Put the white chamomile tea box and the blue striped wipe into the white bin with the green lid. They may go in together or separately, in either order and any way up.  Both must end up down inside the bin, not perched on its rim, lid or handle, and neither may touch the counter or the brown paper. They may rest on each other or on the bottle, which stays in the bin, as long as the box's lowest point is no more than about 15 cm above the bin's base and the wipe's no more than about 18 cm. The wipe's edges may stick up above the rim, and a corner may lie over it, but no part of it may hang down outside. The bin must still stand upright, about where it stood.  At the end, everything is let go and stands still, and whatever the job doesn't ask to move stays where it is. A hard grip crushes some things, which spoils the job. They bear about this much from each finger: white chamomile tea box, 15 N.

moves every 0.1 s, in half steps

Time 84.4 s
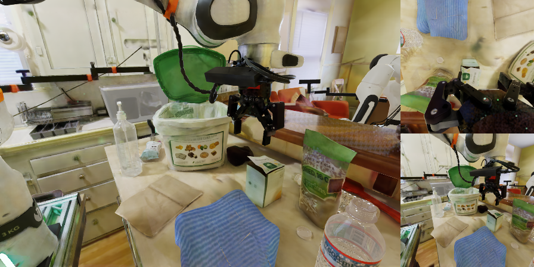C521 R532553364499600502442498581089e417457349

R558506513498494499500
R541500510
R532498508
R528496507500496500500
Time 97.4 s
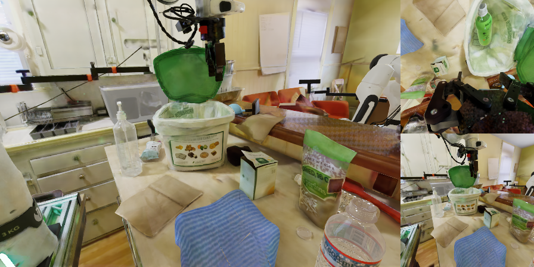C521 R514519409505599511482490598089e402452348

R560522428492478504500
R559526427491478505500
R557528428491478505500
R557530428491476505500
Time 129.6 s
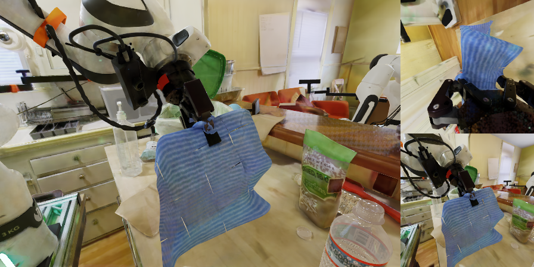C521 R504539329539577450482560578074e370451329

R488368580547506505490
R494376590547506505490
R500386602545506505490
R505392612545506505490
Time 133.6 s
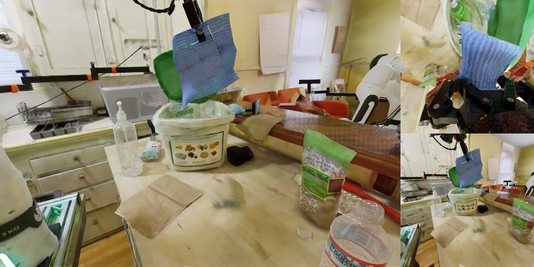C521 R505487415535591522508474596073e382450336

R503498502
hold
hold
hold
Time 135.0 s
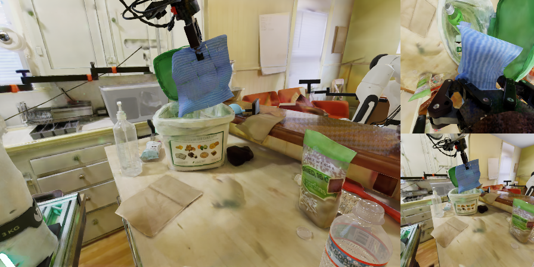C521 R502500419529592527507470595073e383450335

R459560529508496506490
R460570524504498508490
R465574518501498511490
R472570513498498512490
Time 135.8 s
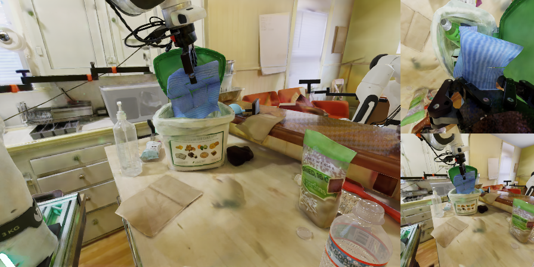C521 R496518425519594528508470595073e385450337

R490532500
R488528498
R490524497498500503490
R489526494
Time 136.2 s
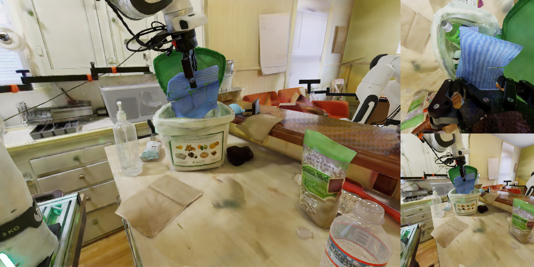C521 R496521425517595527508471595073e386450339

R489528494496500505490
R489528494496500505490
R489528494496500505490
R489522494
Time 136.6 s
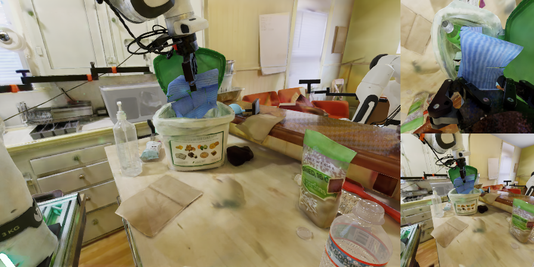C521 R496524425516595526509473596073e387450339

R489516494
R489510494
R489508494
R489506494
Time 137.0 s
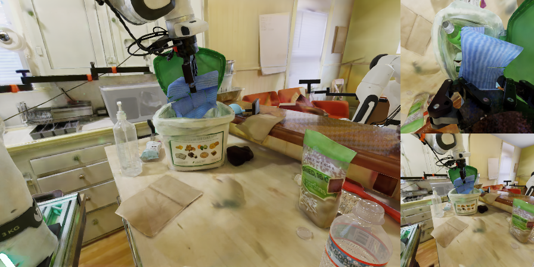C521 R495525425515596525509473596073e387450340

R491504495
R493500497
R494498495
R495496496
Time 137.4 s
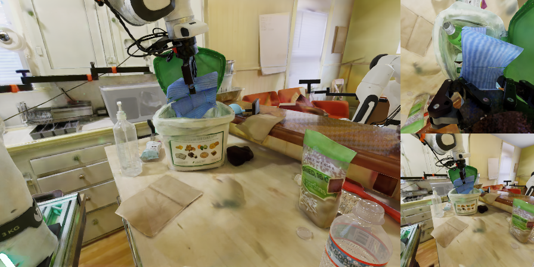C521 R495526425514596525509474596073e387450339

R495496496
R497498498
hold
hold
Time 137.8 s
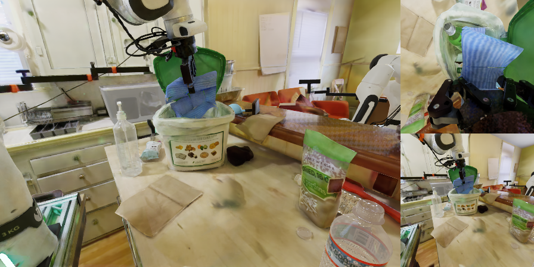C521 R494526424515596525509473596073e386450339

hold
hold
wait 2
R503518500498500503490
R502538497494500508490
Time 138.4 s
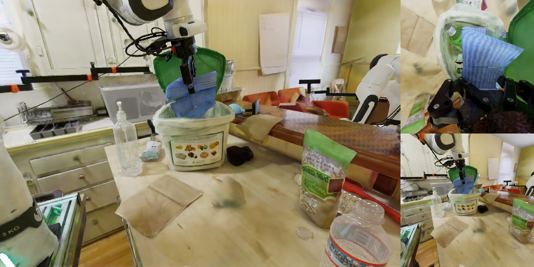C521 R494526424514596525509474596073e387450339

R504560495491498511490
R507572495489498514490
R508560499491498511490
R508554499491498511490
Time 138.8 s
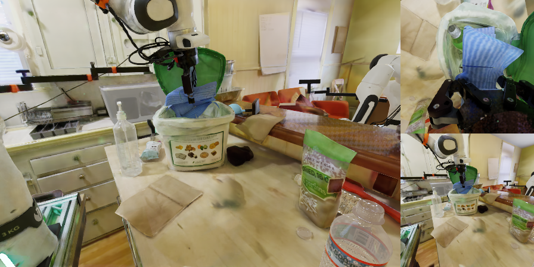C521 R494535423509597521510479597073e390450342

R507546501491498508490
R507540501492498507490
R509534502492498507490
R509530502492498504490
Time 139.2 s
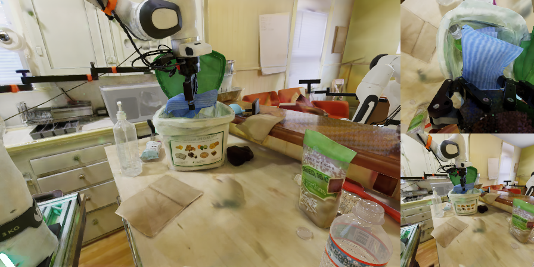C521 R493541422506598518511482598073e392450344

R509528502492498504490
R509526502492498504490
R510526500492498504490
R510526500492498504490
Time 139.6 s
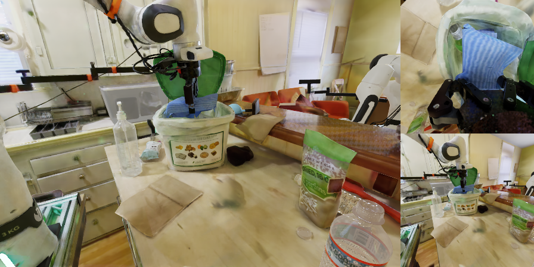C521 R493544422504599517511483598073e394450345

R510522500492498504490
R510518500493498502490
R508512499493498502490
R508508499494498501490
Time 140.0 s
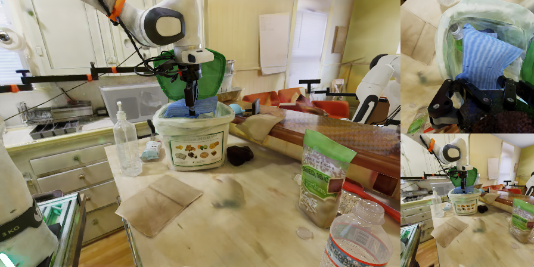C521 R493546422503599516511484598073e395451346

R508506499494498501490
R508504499
R508504499
R508504499
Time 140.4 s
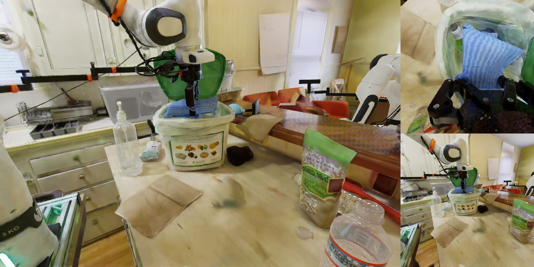C521 R494546422503599515511485598073e395451347

R506502499
hold
hold
hold
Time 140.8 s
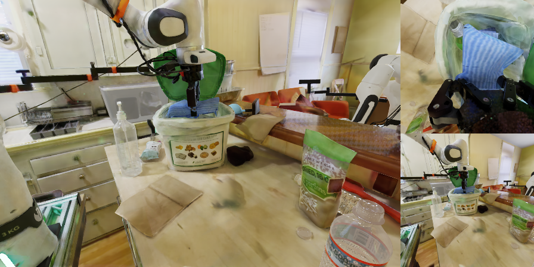C521 R495546422503599513510487599073e396451348

hold
hold
R498498499500500500516
R498498499500500500516
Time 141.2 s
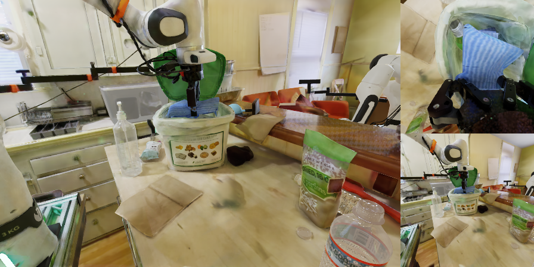C521 R495546422503599513510487599076e396451348

R498498499500502500516
R499498502501502498509
hold
hold
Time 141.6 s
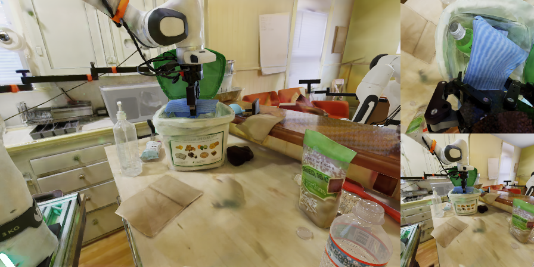C521 R495547422503599513510487599089e396451348

hold
hold
hold
hold
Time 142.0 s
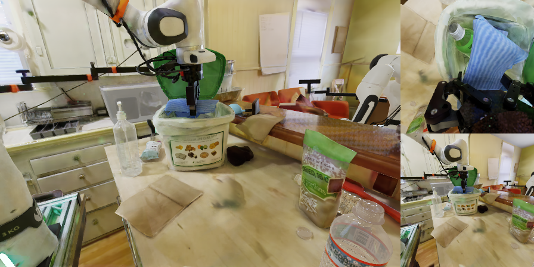C521 R494546422503599513511487599089e396451347

hold
R501482496
R498464493
R497432488
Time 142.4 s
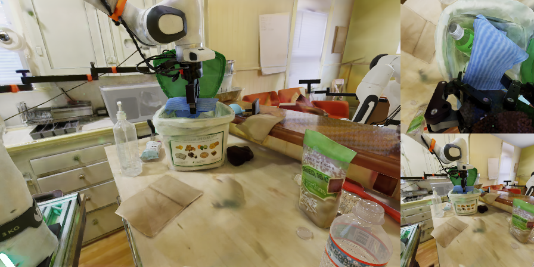C521 R495544422504599514511486598089e395451346

R495404481
R494382472
R496372466
R498374460
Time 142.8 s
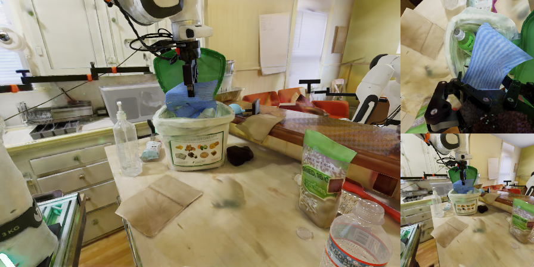C521 R494527419505599514511485598089e391450343

R500382459
R502408466
R502430471496498505500
R504462483496498505500
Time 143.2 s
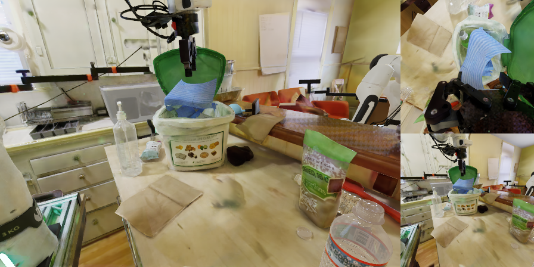C521 R493513415506599515512485598089e388450340

R505484491496496505500
R504498495496496505500
R504502495496496505500
R505502497496496505500
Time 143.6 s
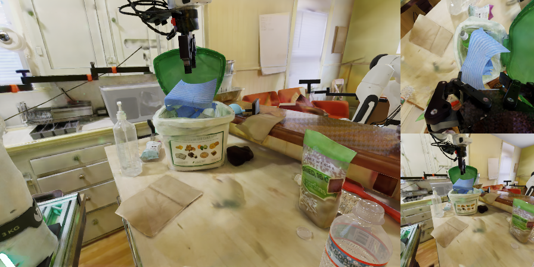C521 R493511414505599514512485598089e388450340

R505502497496496505500
R507502498
R507502501
R506502502
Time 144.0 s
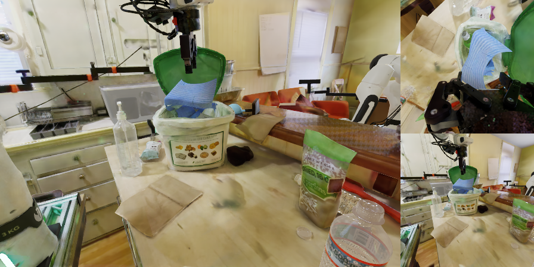C521 R494512413503599513511487599089e389450341

R502500504
hold
R498498503
R496498502
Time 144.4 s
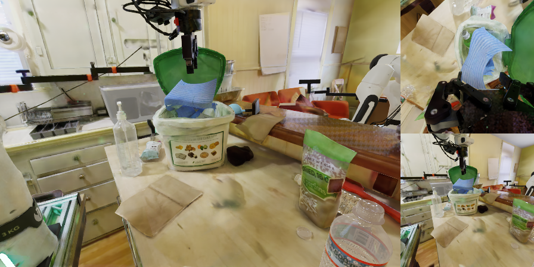C521 R494512413503599512510488599089e390450341

R496498502
R496500502
R497500500
R496500499
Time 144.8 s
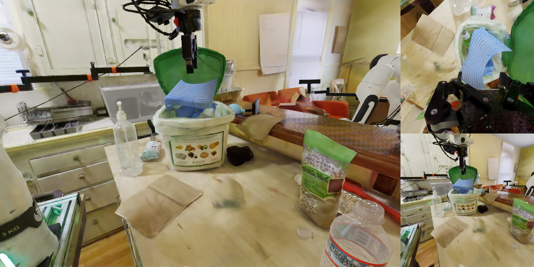C521 R494512414503599512510488599089e390450341

hold
hold
R496500502
R496500502
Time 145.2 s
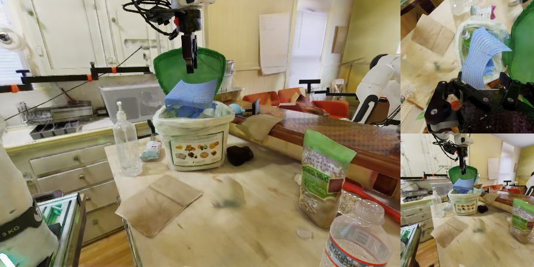C521 R494512414503599512510488599089e390450341

R496500502
hold
hold
hold
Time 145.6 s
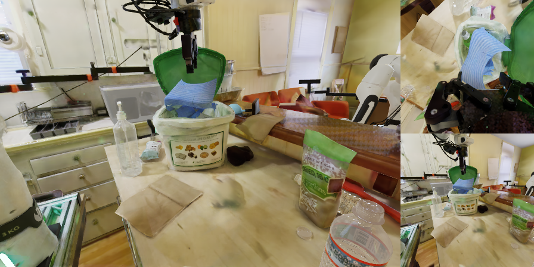C521 R494511414503599512510487599089e390450341

hold
hold
hold
hold
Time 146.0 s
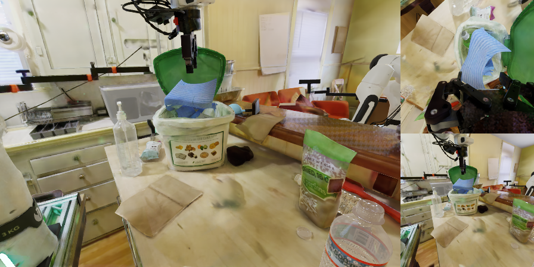C521 R494511414503599513510487599089e390450341

done
